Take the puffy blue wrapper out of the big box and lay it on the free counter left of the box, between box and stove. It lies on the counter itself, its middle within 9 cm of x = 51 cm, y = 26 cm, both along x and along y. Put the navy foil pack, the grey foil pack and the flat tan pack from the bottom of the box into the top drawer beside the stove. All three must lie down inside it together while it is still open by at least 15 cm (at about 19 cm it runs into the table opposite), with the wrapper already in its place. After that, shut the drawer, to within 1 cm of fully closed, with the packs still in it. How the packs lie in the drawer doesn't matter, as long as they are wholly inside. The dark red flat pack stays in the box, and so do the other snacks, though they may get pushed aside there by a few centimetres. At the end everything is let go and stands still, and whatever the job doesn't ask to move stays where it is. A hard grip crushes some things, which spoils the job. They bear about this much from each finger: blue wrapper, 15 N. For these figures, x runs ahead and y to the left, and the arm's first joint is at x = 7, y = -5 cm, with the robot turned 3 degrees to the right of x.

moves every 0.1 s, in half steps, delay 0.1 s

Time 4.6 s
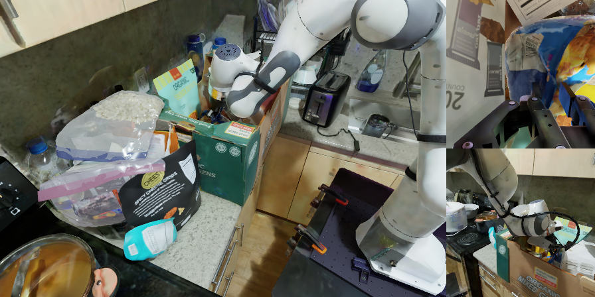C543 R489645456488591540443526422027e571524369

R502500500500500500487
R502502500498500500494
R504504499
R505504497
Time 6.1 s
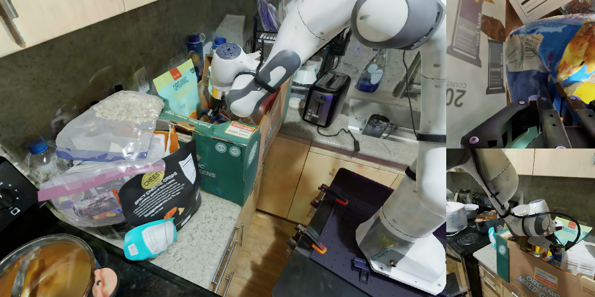C543 R488644456487591540442526422011e572524369

R491476461495500503500
R488466450493500504500
R488454439490500506500
R489444436490500508500
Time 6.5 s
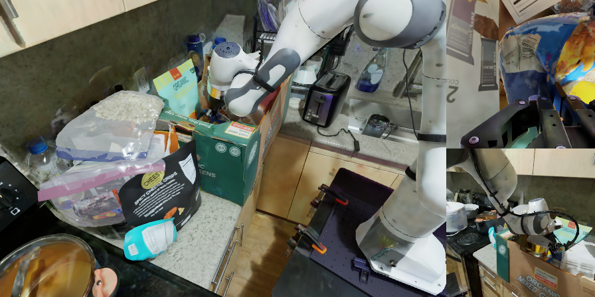C543 R487643453486592538442524422011e572523368

R493432435491500510500
R495420435491500510500
R502410433493500511500
R510402433493500511500
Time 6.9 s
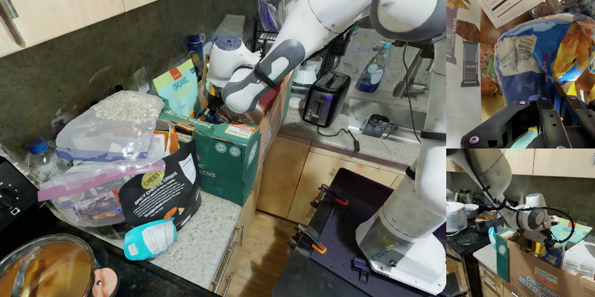C543 R485638446484593532442517420011e576519365

R518394434493500511500
R526388436493502511500
R530374446496502509500
R534362453498502508500
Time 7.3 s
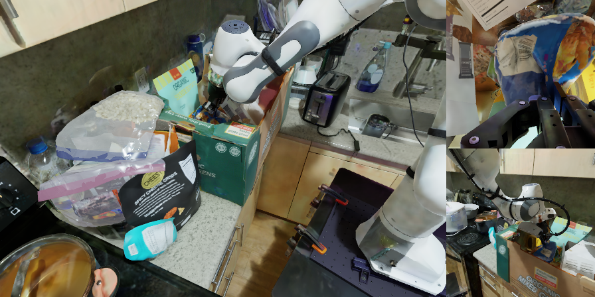C543 R486627438480594528442512419011e583513358

R535354457501502506500
R535352459501502506500
R526388469501502506500
R518426478501502506500
